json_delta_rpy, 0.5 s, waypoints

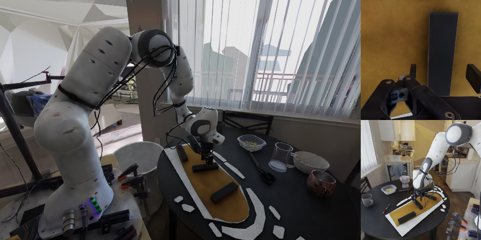R 568 -18 55, 0 0 -100, 38 92 0, 70. Camera 57 -507 627, 52 76 -39, 83 -56 0

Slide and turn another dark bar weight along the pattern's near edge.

{"arm": {"position": {"x": 4.7, "y": 0.6, "z": -27.2}, "rotation": {"roll": 0.0, "pitch": -0.1, "yaw": 0.0}, "grip": 0.78}}
